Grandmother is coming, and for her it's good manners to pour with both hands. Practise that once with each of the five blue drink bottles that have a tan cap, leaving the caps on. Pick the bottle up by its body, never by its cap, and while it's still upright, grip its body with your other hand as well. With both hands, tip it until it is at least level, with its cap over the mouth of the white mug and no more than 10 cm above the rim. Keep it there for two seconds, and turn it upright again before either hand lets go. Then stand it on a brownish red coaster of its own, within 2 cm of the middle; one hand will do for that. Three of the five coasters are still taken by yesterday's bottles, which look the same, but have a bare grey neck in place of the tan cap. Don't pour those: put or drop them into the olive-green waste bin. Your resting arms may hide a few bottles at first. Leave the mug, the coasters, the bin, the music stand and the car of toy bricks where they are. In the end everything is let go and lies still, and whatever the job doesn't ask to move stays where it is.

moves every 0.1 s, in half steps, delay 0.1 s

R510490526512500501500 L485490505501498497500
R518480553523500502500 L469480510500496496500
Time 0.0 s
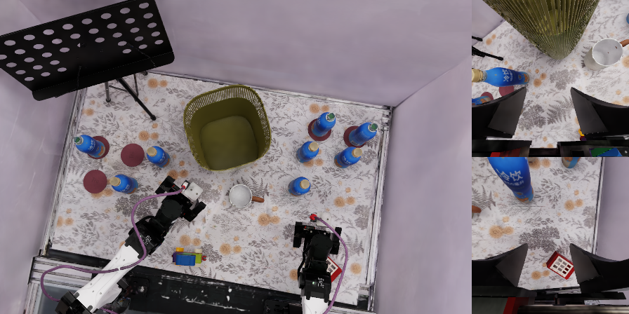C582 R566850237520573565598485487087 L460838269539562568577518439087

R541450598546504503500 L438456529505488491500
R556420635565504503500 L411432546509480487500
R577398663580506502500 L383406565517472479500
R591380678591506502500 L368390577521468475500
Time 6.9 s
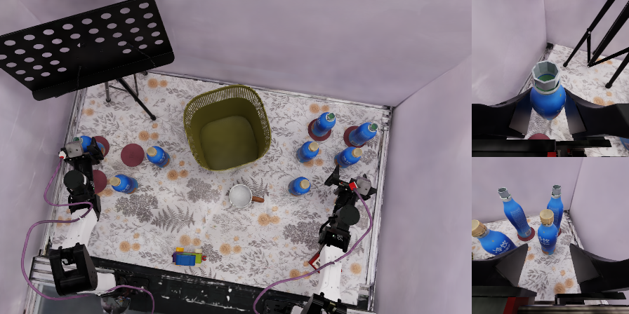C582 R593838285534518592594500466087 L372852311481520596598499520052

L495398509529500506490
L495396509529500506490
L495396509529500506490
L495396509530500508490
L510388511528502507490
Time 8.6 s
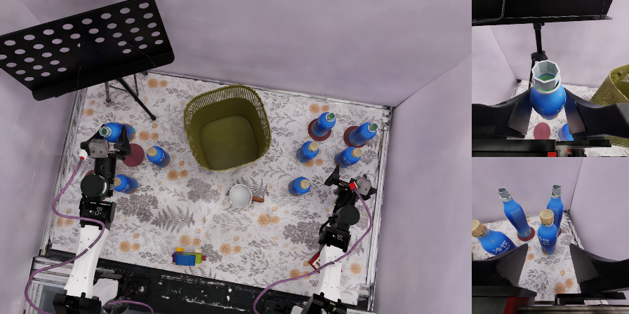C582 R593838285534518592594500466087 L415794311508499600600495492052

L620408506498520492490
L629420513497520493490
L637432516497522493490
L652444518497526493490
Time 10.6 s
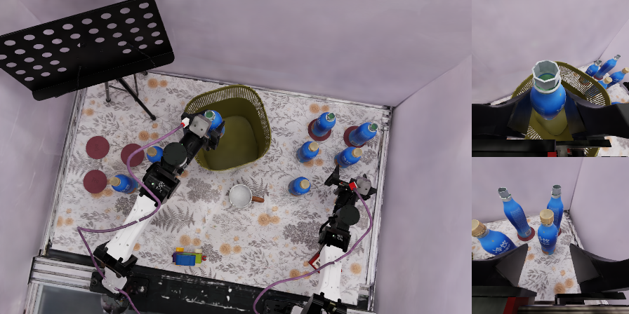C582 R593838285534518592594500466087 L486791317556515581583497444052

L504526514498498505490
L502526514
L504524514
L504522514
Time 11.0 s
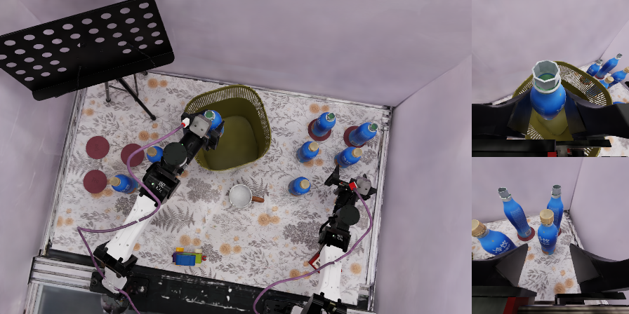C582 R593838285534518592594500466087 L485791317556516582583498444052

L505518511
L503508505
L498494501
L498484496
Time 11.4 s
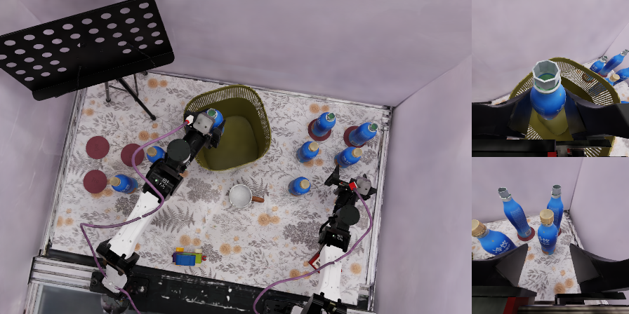C582 R593838285534518592594500466087 L486796319555519582583499444052

L498484496
L498484496
R502508510 L498484496504500498514
R505514520 L498484496504500498506
R513536547 L499486498502500499522
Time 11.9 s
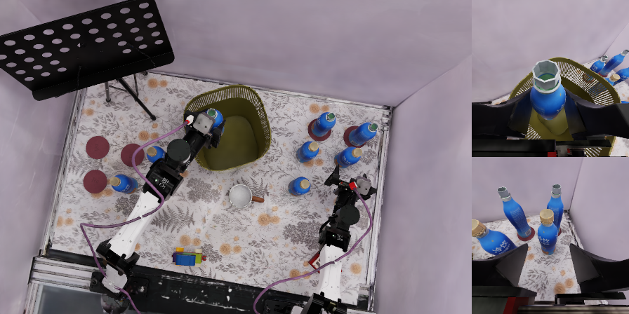C582 R593839286534518592594500466087 L486795319555518582583499444057

R519548570 L497500497498500501513
R524554586 L496542495486500509525
R525552588505500497500 L499576498480500514514
R522528567509500496500 L503588501476500515510
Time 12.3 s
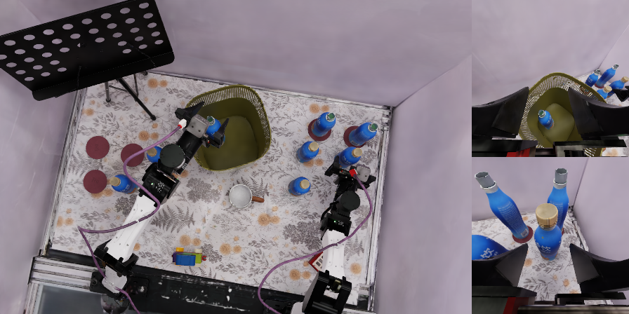C582 R596853297533523592594500467087 L486783319556505583583499444086

R518508549512500497500 L503592503474500516500
R510486526512500497494 L499590498476504515500
R506478513509500496494 L495586494480508514500
R503476507509500496489 L487574477484512512500
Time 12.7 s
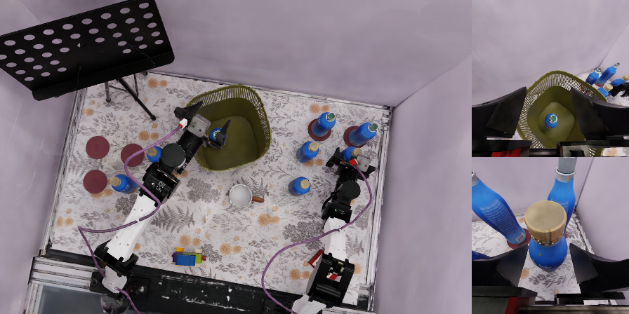C582 R598856303533522592594500467082 L486790319555511582583499444087

R503480503507500497493 L478536462492516506500
R503480503507500497489 L463494435500522500500
R502482504505500497493 L455470417507526497500
R502484504505500497489 L449474396507532497500
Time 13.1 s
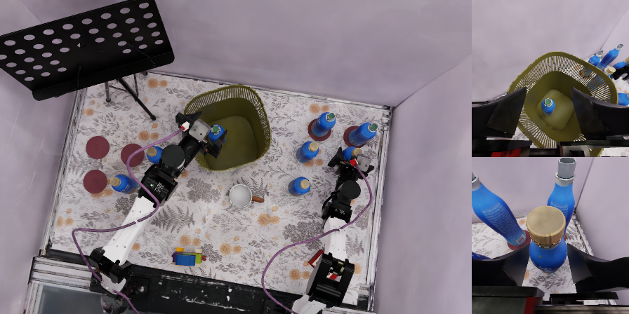C582 R598855303533520592594500467070 L482797311561518577579499439087

R503488501504500498493 L451488384505538497500
R501488502504500498485 L453506379502542499500
R501490502502500499489 L455518380501542502500
R503492501502500499460 L464530380501546502500
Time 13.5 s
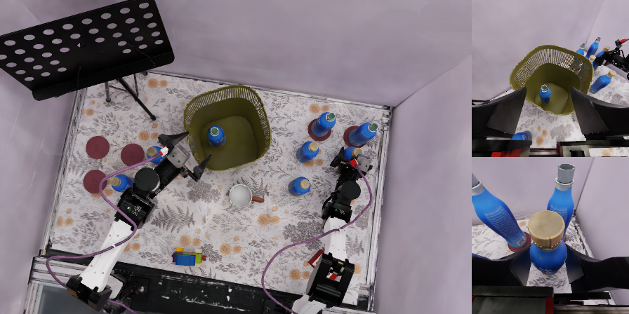C582 R598854304533519593594500467056 L472793293572514568569500427087

R503492501502500499460 L471540379501548502500
R502424499517500494460 L481556383503554501500
R502354499531500490460 L489570386503556501500
R502374499526500490460 L503586393504560500500
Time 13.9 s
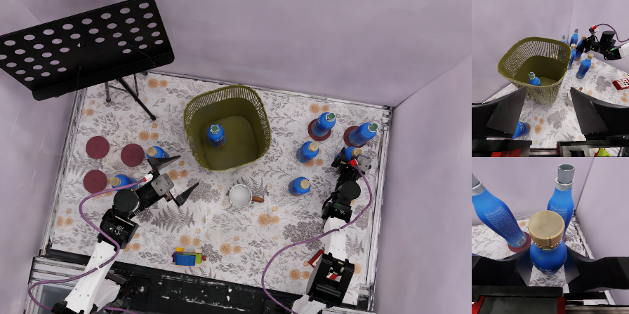C582 R598854304533519593594500467053 L466798275585511552552502415087

R502394499523500492460 L514598397504562498500
R503396503524500491490 L527614401502566499500
R503400503524500491490 L536626406497566499500
R503396505526500490490 L535622409499564498500
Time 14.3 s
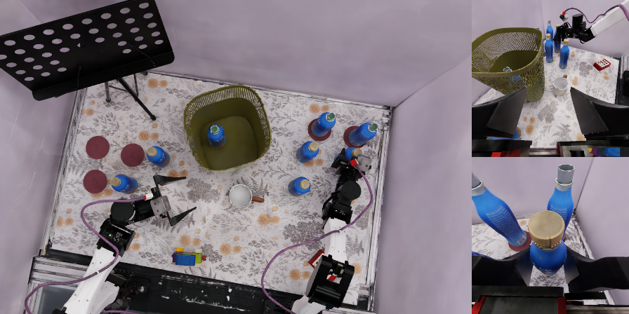C582 R598854303533521592594500467052 L467811262595510531531503405087

R503394505528500489490 L535618409499564498500
R503392507529500491490 L535618409498560496500
R503392505529500491490 L539616407497558497500
R493418481519494493490 L538610410495554498500
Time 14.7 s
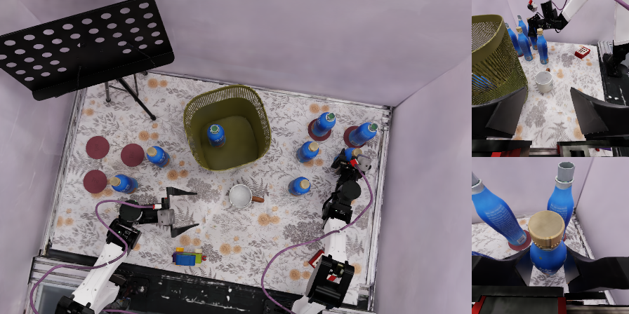C582 R598854303533521592594500467052 L472829249600508503502504400087

R483450457508486498490 L538600414493548499500
R458472418496474502490 L532586426489540501500
R432504391485462507490 L525580435487534501500
R414520357476456509490 L518558458488524503500
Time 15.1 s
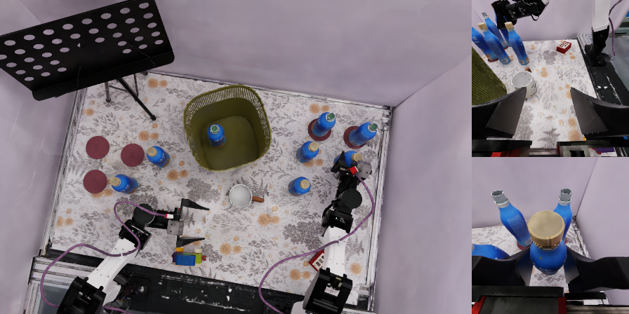C582 R593843294525516595597500475052 L478840239598506483483505402087

R398522338472450511490 L513544476487516506500
R375516335474446510490 L507528490487508506500
R358514341474442510490 L504520498485504507500
R354520360475450507490 L504520500485504507500
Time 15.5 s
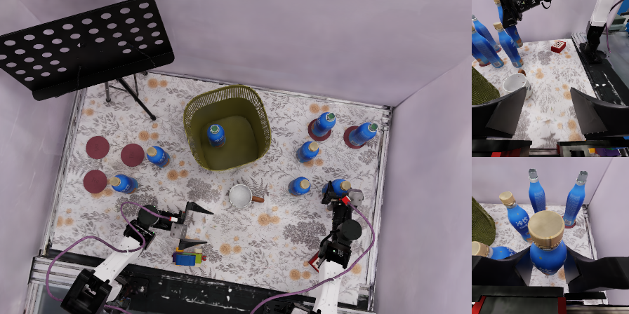C582 R578837270504523597600501495052 L479842237598505480479507402087

R358534374475456507490 L504522498484504508500
R354546398476464505490 L504522498484504508500
R347552417478468506490 L504522498485504509500
R338546440482470504490 L504524498485504509500
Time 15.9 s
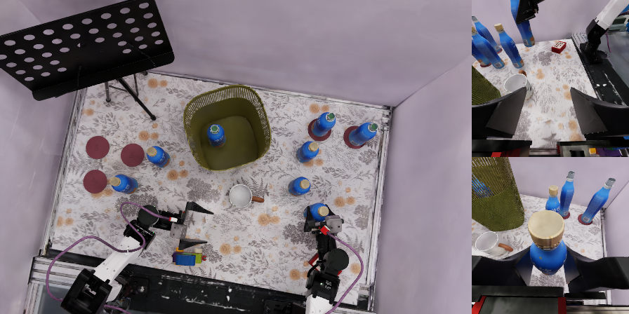C582 R556831253485522596599499516052 L479842238598505480479507402087

R343536456488474503490 L504524498485504509500
R342508478495478504490 L500526496484504508500
R340484492502480508490 L498522492485504507500
R336486492502480508490 L498512492491502504500
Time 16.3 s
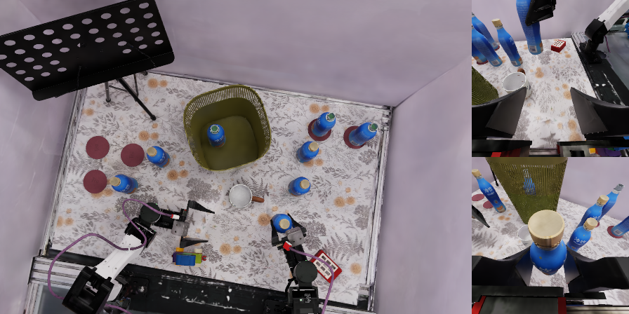C582 R529828247465520592593497536052 L480844238598506479479503402087

R331482492502480510490 L499504494
R341478494504482509490
R352476498505482511490
R397484501503490507490 L499496498
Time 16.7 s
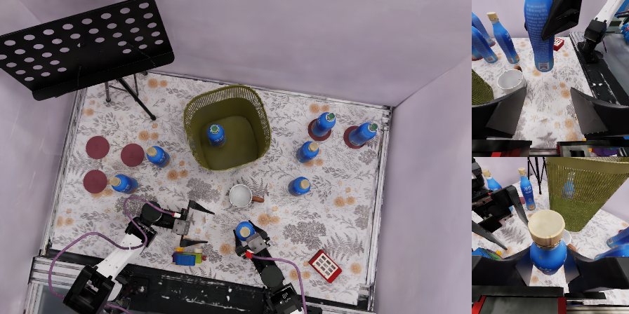C582 R498828239445520581583498556052 L480845238597507478478499402087

R432494505501494506490
R468496512
R484496518500504504490
R490494520500506504490
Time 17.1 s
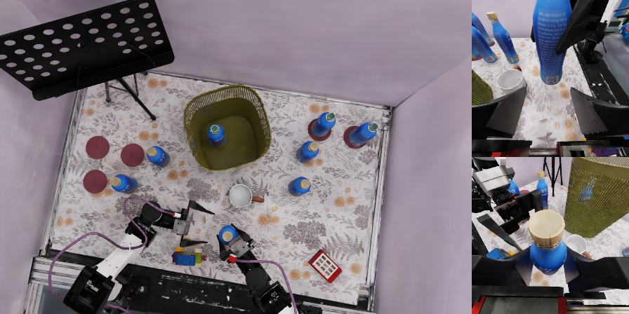C582 R491828237441520578580498560052 L480845237597507478478499402087

R489494518500504504490
R489494518500504504490
R487494519500504504490
R488494517
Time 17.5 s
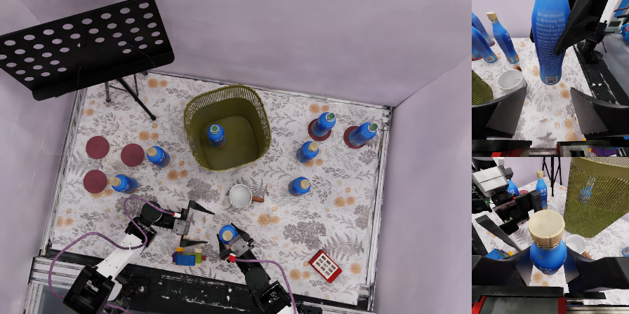C582 R490829239442520579580499559052 L480845237597507478478499402087

R492494510
R497494503
R500494500
hold
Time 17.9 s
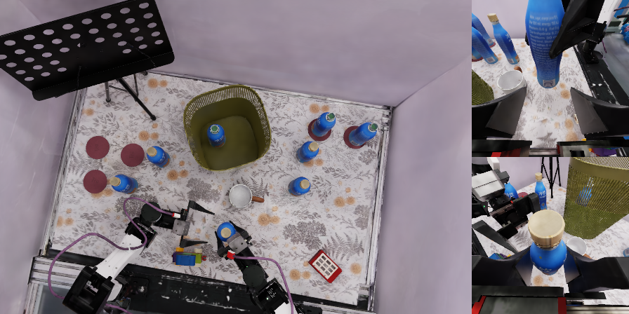C582 R489828240443519580581500558052 L480844237597507478478499402087

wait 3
L510502498
L522502496
L551504492
L577504495501498497500
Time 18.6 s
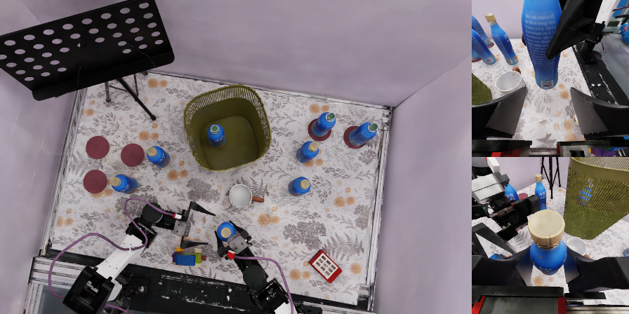C582 R489828240443519580581500558052 L482844235597507476476499403087

L585506503
L580504511503492497500
L563498517503488497500
L552494518504490494500
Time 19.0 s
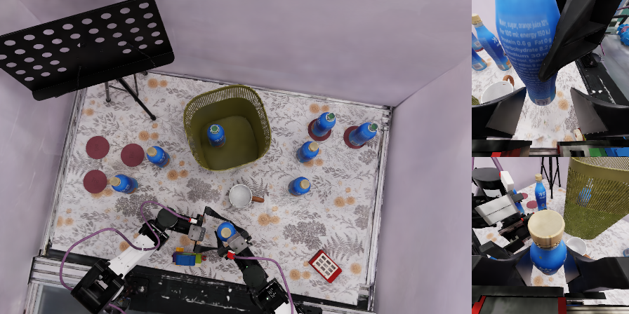C582 R489828240443519580581500558052 L493846232596507474474498404087

L536494521503490497494
L523496522503490497494
L515496522503492497489
L513496518503494497493
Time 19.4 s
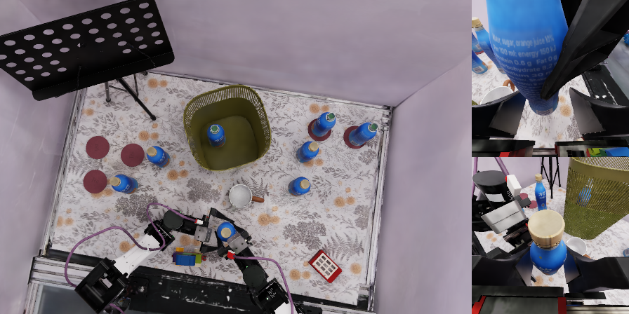C582 R489828240443519580581500558052 L495846232597507475475499403080

L512496516503494497489
L512498516501494497493
L510498513501496497489
L508500507502498499493
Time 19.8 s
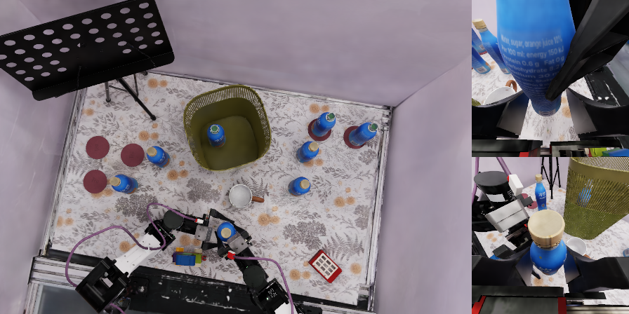C582 R489828240443519580581500558052 L496846234597506477477500403068

L504498505502498499485
L503496501502500499489
L500498500502500499460
L501498502502500499460
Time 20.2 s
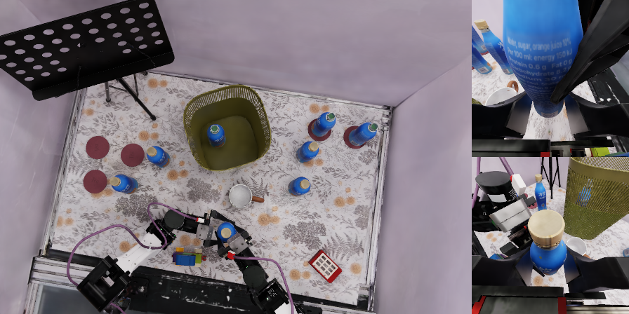C582 R489828240443519580581500558052 L497846234597506478478500403054

R497512497486496502490 L498494496487502506460
R496524495470490507490 L494492492475502512460
R496530495445488519490 L487498482450502525460
R491542491425482528490 L477506475429502537460
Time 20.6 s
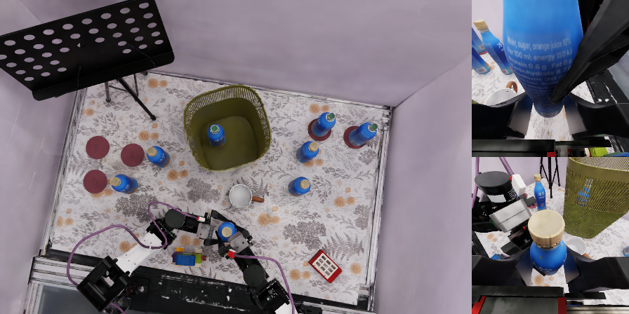C582 R490827241443522579582505557052 L498845234597507476477493403053

R487544491409482538490 L471512467413502545490
R486546489401482544490 L470516463402502550490
R486546489396482546490 L467512462396502551490
R485540487395482549490 L467508462392502552490
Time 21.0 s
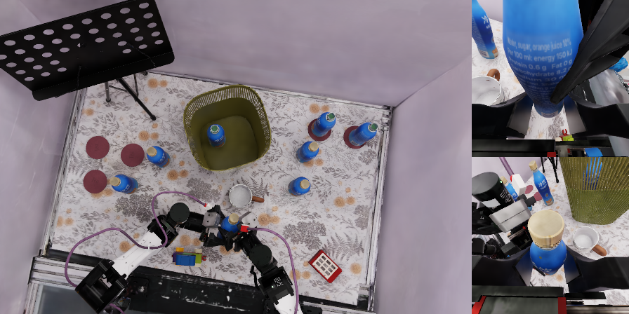C582 R492829244438537569578535552052 L497845232596514474481460410053

R486536484396484551490 L468498464392502552490
R488534484394486551490 L469492466391502550490
R490532483394488551490 L471486467388502549490
R491532480392488552490 L473482471388502548490
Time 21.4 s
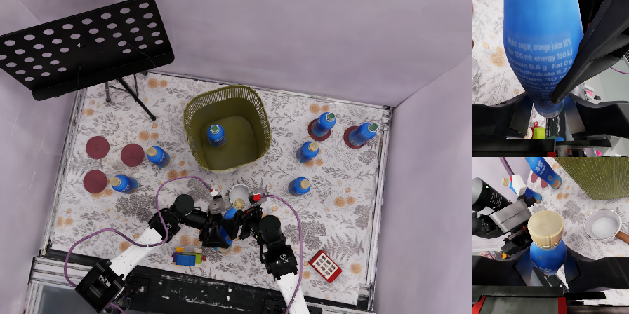C582 R493834248427549547565571527052 L495843229592521468497421439053

R493530479392490552490 L477478473388504548490
R494528478389490551490 L478472477387504546490
R494526478395492549490 L483470482394506542490
R494524478400492546490 L485470483399506540490
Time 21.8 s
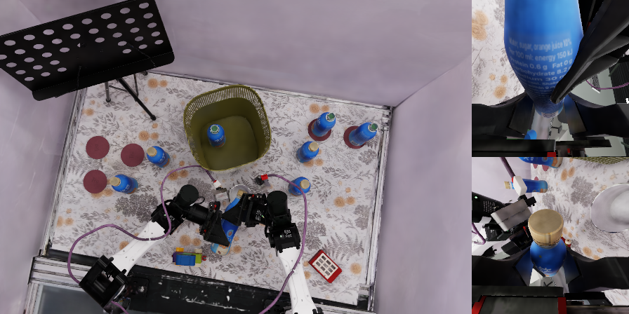C582 R493839251417549526550587495052 L494840230589522461514404478053

R493522475417494536490 L488476479421508530490
R491520471434492528490 L490482478439508521490
R490516469454494519490 L489488476460508514490
R494514472466496513490 L489492476473506508490
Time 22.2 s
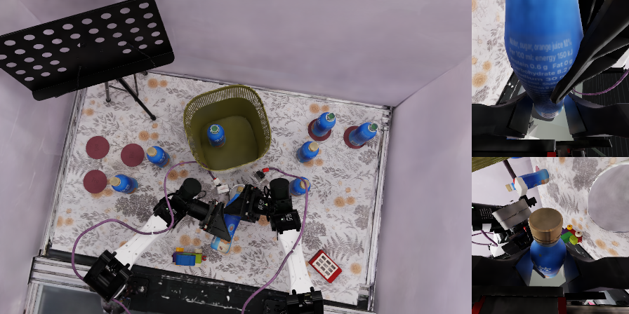C582 R492842252412546516541588476052 L495838231588522458524403500053

R494510472472496511490 L489494476478508506490
R496510473472496511490 L489494476478508506490
R496510473474496510490 L489496476480508505490
R496510473474496510490 L489496476480508505490
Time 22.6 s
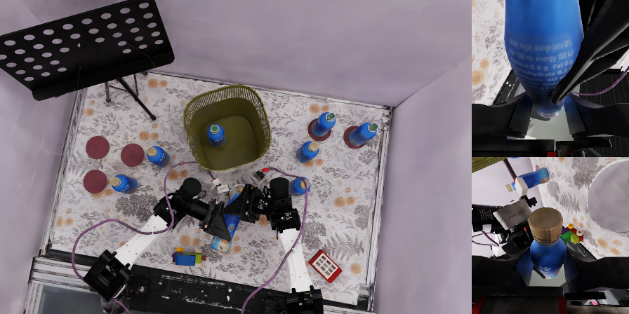C582 R492842252412545515541588474052 L495838231588522458525403502053

R496510473474496510490 L489496476480508505490
R496510473474496510490 L489496476482508504490
R495510476477496508490 L490498478484508503490
R496508478481496507490 L491500480488508503490
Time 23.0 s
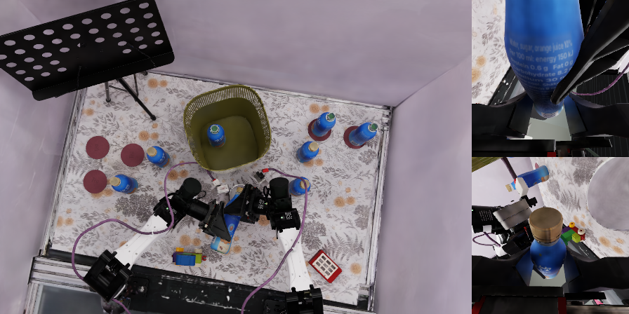C582 R492842251411544513539587469052 L494837230588521456527404508053

R500506480487496506490 L492502482494508501490
R501506482491496504490 L493502485497506499490
R503504488493498503490 L495502489
R503502492 L497502493
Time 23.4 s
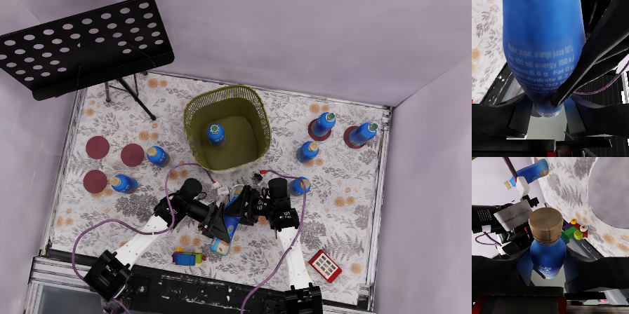C582 R491843249410543509538586466052 L494837228586520454529405512053

R504502494 L497502497
R503500497 L497500499505502496490
L498500501505500496490
L499500503505500497490
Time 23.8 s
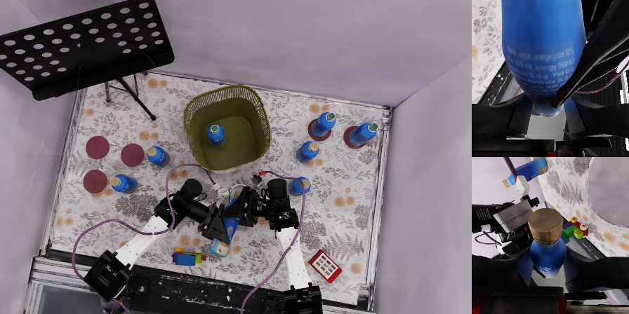C582 R491843248410543508538586465052 L493837228586520453529405513053

L499500503505500497490
L500500504505500497490
L500500504
L500498504
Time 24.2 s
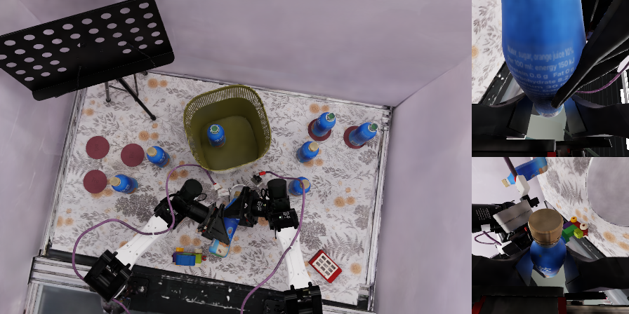C582 R491844248410543508538586465052 L493838227586519452528405512053

L502498504
L502498504
L502498504
L501498506
L503498505
L503498505
L503498505
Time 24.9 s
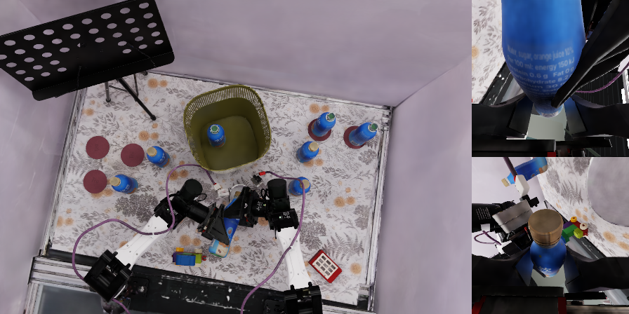C582 R491843248410543508538586466052 L493838227586519452528405511053

L503498505
L503498505
L503498505
L503498505
L503498505
R498508501514502491490 L501510497514498498490
R495516498526502484490 L502522490524496495490
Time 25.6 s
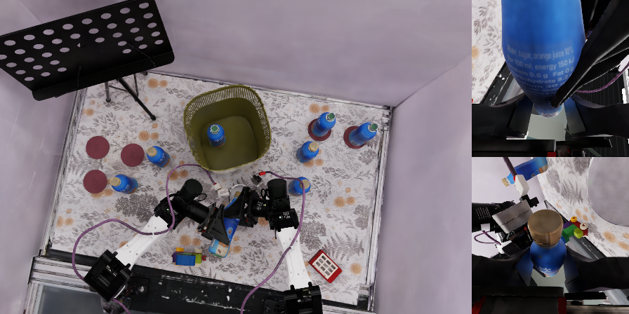C582 R491843248410543508538586466052 L493838227586519452528405511053

R497508503550506475490 L504528489550498484490
R502498508572508465490 L505530491571498474490
R503478516592512455490 L508522498591498464490
R505464520605514451490 L510516507604496458490
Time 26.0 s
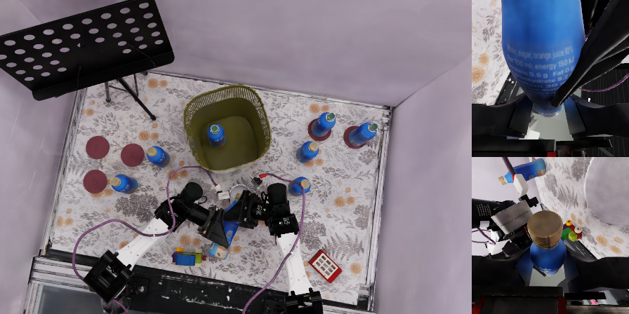C582 R491844246413547517544588482052 L493842225586522454520402490053

R506458522611516449490 L513514514607496455490
R507458525613516448490 L515514522611496453490
R509454529613518448490 L516508530610494451490
R507448530615518449490 L518502538611492449490
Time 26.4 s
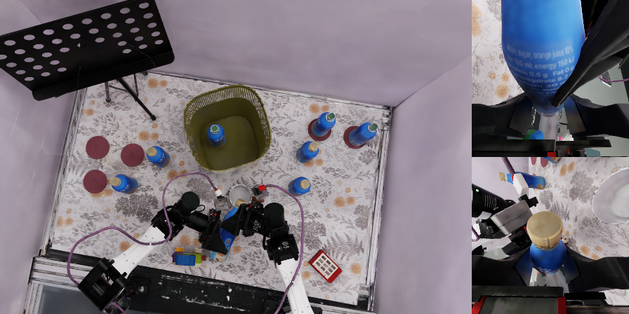C582 R492839243423551539560578517052 L493846224589523461501414450053

R508444527618520450490 L519496542611492449490
R510438526620522449490 L521488545612492446490
R510432522621522451490 L521486550610490447490
R510424517621522453490 L522482552607490446490
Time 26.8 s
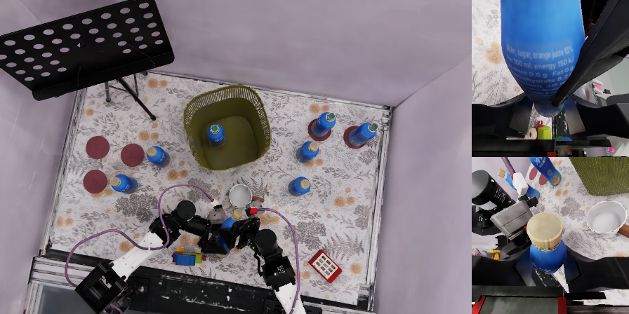C582 R491837240432545558572556541052 L494850225592522467486439422053

R508426512616520455490 L519474551599490448490
R504428505609518460490 L516468550590490452490
R500442504587512469490 L512462545569492459490
R496458502565508474490 L511458537549494468490
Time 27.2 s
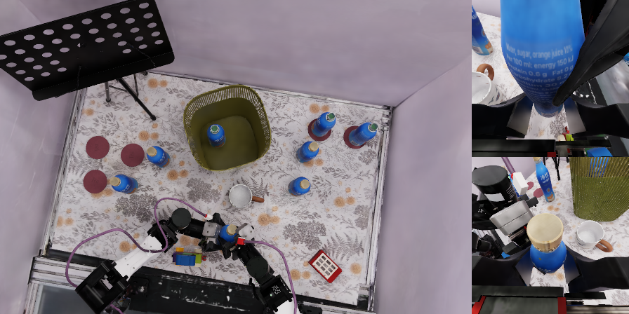C582 R490834237440528575580519557052 L496852228595516474476482404053

R499452512547506483490 L513452534530494475490
R497446517537506489490 L513448529519494480490
R499448516532506492514 L512450525514494483490
R499450516530506493506 L511452524512494483490
